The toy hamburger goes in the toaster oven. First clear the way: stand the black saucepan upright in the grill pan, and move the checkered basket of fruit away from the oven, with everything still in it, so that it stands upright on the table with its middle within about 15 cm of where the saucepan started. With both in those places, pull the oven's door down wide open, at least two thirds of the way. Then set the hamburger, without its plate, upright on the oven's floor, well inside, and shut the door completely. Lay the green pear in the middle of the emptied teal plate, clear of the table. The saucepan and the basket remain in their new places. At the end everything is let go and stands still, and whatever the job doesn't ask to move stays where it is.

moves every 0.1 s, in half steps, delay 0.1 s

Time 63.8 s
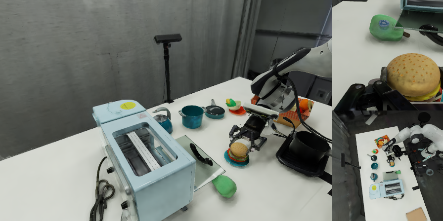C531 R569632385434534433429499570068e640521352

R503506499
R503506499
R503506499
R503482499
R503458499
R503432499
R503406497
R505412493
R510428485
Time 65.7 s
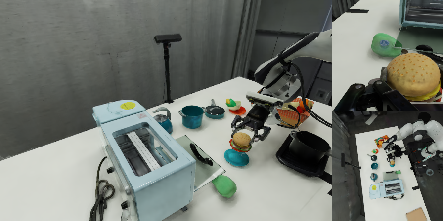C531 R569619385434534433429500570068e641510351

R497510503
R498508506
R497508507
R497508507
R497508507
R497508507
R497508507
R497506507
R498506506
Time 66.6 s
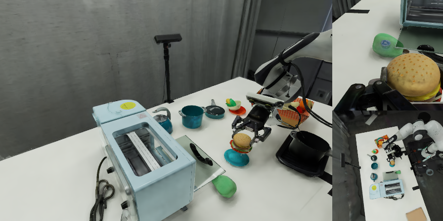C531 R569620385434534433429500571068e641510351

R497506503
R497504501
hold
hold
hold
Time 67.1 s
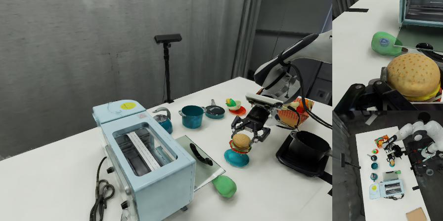C531 R569621385434534433429500571068e641511351

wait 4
R472492495498504499490
R443486491498508499490
R442486490498508499490
R427482482499510497490
R422478480499512497490
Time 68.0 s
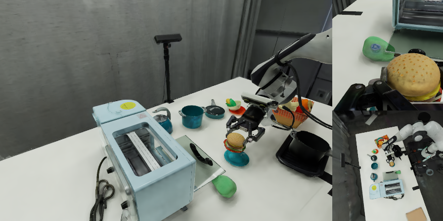C531 R562620385432533435431499572068e639511351

R416474478499516497490
R442474479500512496490
R440474477500512496490
R436474477500512496490
R424472475500514496490
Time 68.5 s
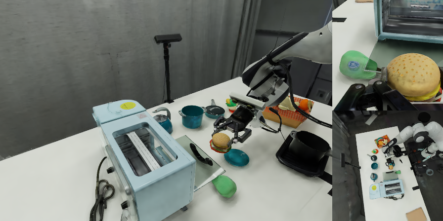C531 R547618384427533440436499577067e634509349

R445478476498510495490
R442482473498508495490
R435484475498508495490
R424486475500510496490
R442488477500508496490
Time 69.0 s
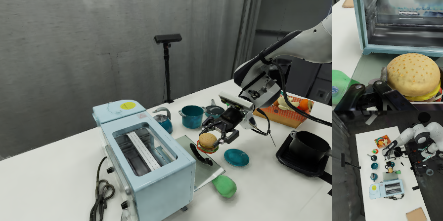C531 R533615381424533444441499580067e630508347

R438494472500508496490
R434496470500510496490
R425498466500512496490
R444498472500510496490
R444504463498506495490
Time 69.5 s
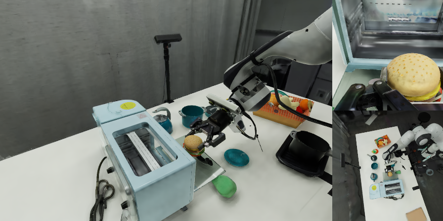C531 R519615377421533448445499583067e624508345

R443508459497506497490
R440512455499506497490
R432516450
R425516445
R441512458
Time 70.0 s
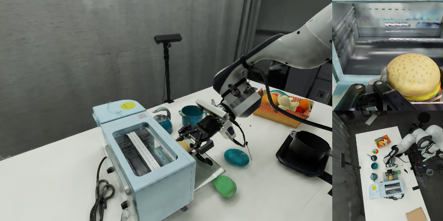C531 R507617370420534450447500585067e619508343

R438508461
R433506463
R449502478
R446504474
R447504477
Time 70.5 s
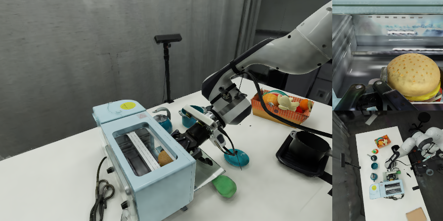C531 R496618361420534450447499585067e613510340

R447504477
R459504484
R462506487
R467506491
R471506493
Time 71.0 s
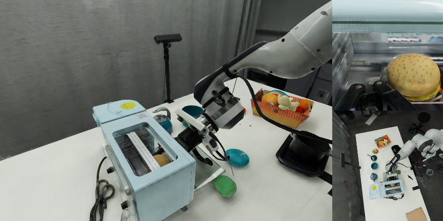C531 R489619357420535450447499585067e609512338

R472508494
R476506495
R479510498
R483514500
R487516501
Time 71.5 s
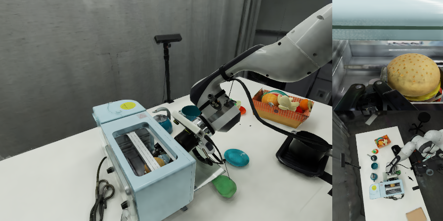C531 R486620355420534450447499585067e607514337

R489516502
R490510503
R490504503
R492504503
R493504502
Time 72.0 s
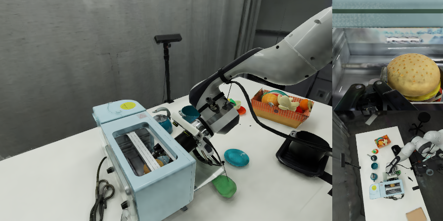C531 R485622355420534450447500585067e607516337

R493504502
R493504502
R496504500
R498504499
R500504500
R502504501
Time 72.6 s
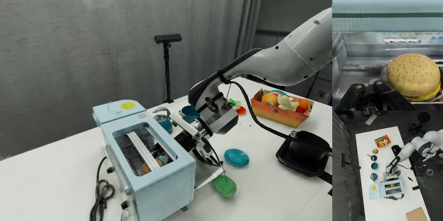C531 R484622355420534451448500585067e606517337

R502504501
R502504501
R502504501
R502504501
R502504501
R502504501500498500522
R502504501500498500522
R503504499500498500522
R503500499500498500515
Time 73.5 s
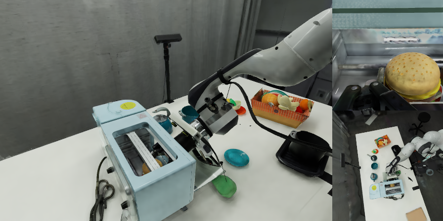C531 R484623355420534451448500586079e606517337

R501494498500498500506
R500488500
R501488498
R501490496
R504492495
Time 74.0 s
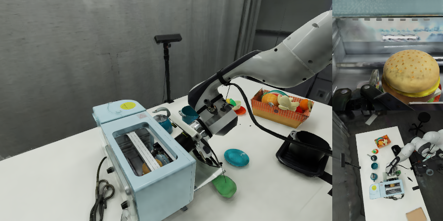C531 R484623356420534452448500586089e606518337

R504494495
R504492495
R504492495
R530492512
R556492526
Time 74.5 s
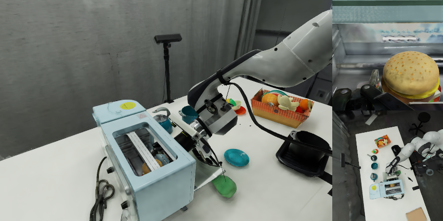C531 R484623356420535451448500585089e607518338

R581490540
R597488549
R582486538
R579488535
R578488532
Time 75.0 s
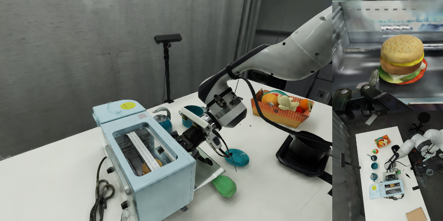C531 R495621365420535451448501586089e612514340

R581490536502500501500
R577494551503506499478
R572496563505512498478
R565500570506514496480
R544500547503510497491
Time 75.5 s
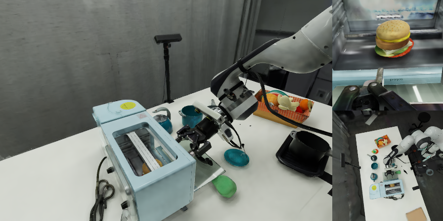C531 R508621375419537454452502587072e618511343

R540502552504514495478
R538506558504516495479
R543508572503522493478
R533506558502518494487
R532506566502522494475
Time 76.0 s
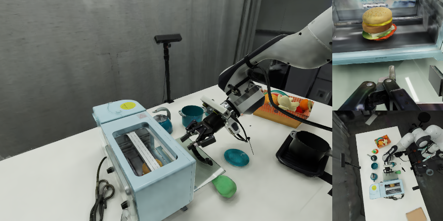C531 R516622386418541461458502591047e621510345

R532508573505524493479
R536510585505526491479
R525506568504522495486
R526510572504522495475
R528514577504524495478
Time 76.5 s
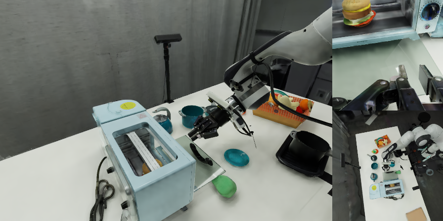C531 R523623398417546470467501594023e624509345

R530520583504524495481
R524542571503522497489
R514566557503518499500
R501590537502514501500
R489606523501510503500
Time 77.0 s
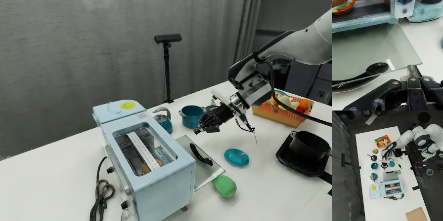C531 R529626408417551479476501597001e625511346

R464590505501508503500
R443568493503508503500
R430530488505508504500
R428496487505508504500
R446458494505506504500
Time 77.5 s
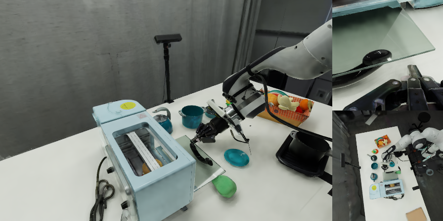C531 R524637405417551479477503597001e622519347

R467428502505506504500
R472402500502508505500
R469384492500508504500
R459382480499508504500
R452388468499506502500
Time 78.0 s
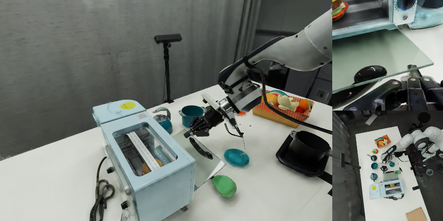C531 R517625405416551480477500597001e620513344

R443402459499506502500
R435414451500506500500
R429430446500506500500
R429442445500506500500
R445462455497506501500
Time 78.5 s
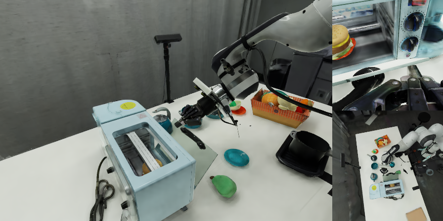C531 R507608400416551481477500597001e618501340

R451476460497506501500
R460486465497506501500
R466492472499506502500
R468494472499506502500
R469496475499506502500
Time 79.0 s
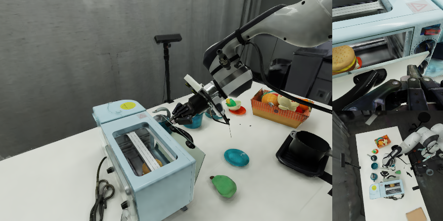C531 R498603394416551480477500597001e614498336

R472498478499506502500
R479500483499506502500
R482500486499506502500
R481502488500506500500
R480502490500506500500
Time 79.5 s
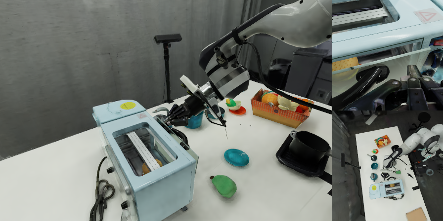C531 R494603390416550480477500597001e613498335

R477502489500506500500
R480500492499506502500
R484502496499506502500
R487502499499506502500
R490502503499508502500
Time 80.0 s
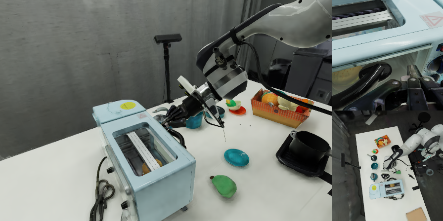C531 R492603388416551480477500597001e612498334

R492502505499508502500
R492502503499508502500
R493502502
R496504500
R498506499
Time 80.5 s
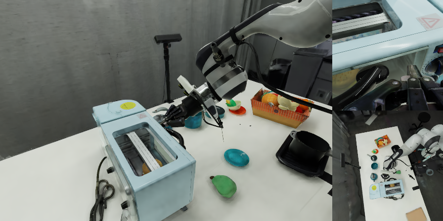C531 R491602389415550482480501598001e611498334

R500506500
R501506498
R501506498
R501504498
hold
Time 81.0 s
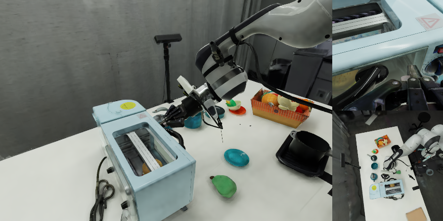C531 R491602389415550483480500598001e611498334

hold
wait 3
R526496516
R552494531500498500500
R579492539507488498514
R598490540511478494508
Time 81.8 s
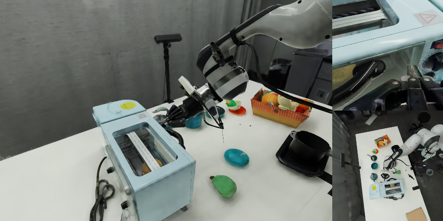C531 R493603391415550484481499598002e612498335

R599488532514472492505
R604488515518466488505
R607490496520462486508
R588492485517466485508
R590498468517464485512
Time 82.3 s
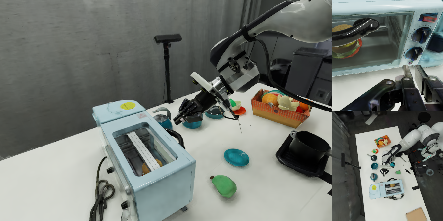C531 R508603398420555477466490594015e618496337

R595504455522460483509
R579504458517468485507
R583508447517466485510
R585510436519462484510
R573506445517468485508
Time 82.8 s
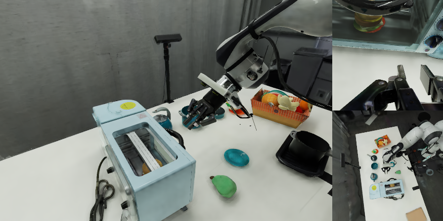C531 R519606393428563470449481584031e620491336

R573508438519466484511
R573508434522462483511
R573514428527456480521
R571514427530454479512
R567512434532454478524
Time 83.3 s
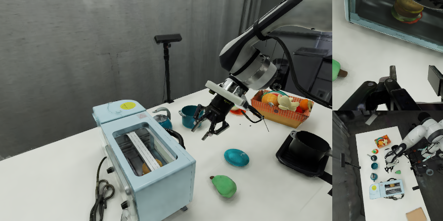C531 R528610382439571464430475567051e621485332

R564510441533454476515
R559506452535454477525
R556504460534456479518
R557502464534456479516
R556502466534456479507
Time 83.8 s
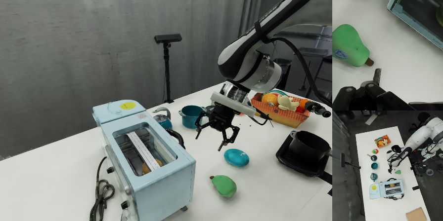C531 R534613371457582463413472540083e618480326

R558502462534456479505
R557502458533454481500
R558504452533454481500
R556504449535454481500
R555504446535456481500
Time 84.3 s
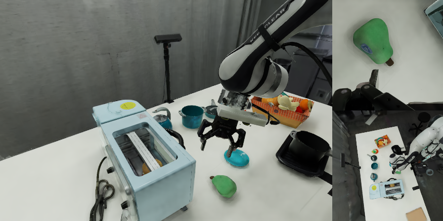C531 R539616362474592470403476509089e615475319

R550504449533458483500
R544498464527468487500
R541496473524470488500
R537494482522474487500
R536494486521474489500
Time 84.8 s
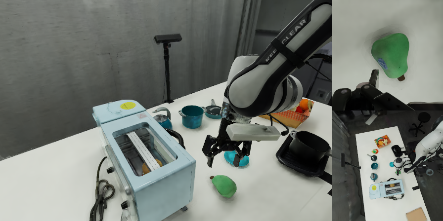C531 R543620352487597480403483484089e612471312

R530492490519480490500
R526492493519480490500
R525490497521480491500
R525490497521478489500
R522490498519482490500
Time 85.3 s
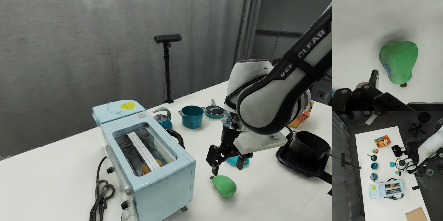C531 R546621348493599488406490468089e611470307

R520490499521480489500
R518490503523478490500
R517488507518484492500
R515486506513492494500
R515484512510500497500
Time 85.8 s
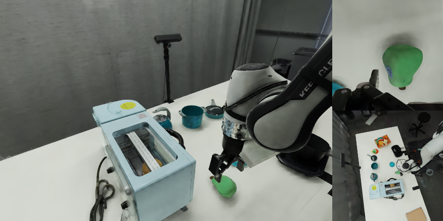C531 R547622345499600496411498454089e608469303

R515482517508502497500
R515484517507502498500
R514484514507502498500
R512486509505502498500
R507490503
